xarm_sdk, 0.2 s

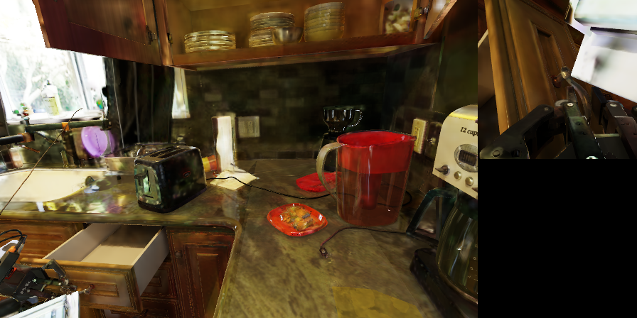R 74 318 86, 77 -22 -60, -64 -33 -70, 18. Camera 214 -393 606, 51 81 -29, 83 -55 -6
arm.set_servo_cartesian([73.6, 318.4, 86.0, -130.7, -23.2, -87.4])
arm.set_gripper_position(184)

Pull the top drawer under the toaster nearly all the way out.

arm.set_servo_cartesian([65.4, 326.8, 92.0, -131.3, -23.0, -86.6])
arm.set_gripper_position(183)
